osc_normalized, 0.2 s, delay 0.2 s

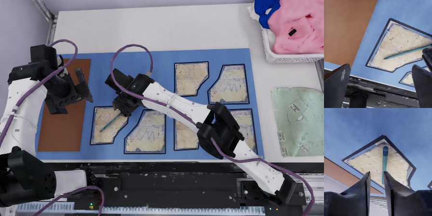R 279 226 41, 16 36 -92, -66 -66 -37, 18. L 269 351 130, 20 6 -98, 43 -90 3, 88. Camera 4 6 849, 33 7 -94, 3 -100 -7

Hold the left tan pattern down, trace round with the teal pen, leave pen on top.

[-0.027, -0.169, 0.101, -0.008, 0.007, 0.002, -0.63, 0.000, 0.000, 0.000, 0.000, 0.000, 0.000, -1.00]
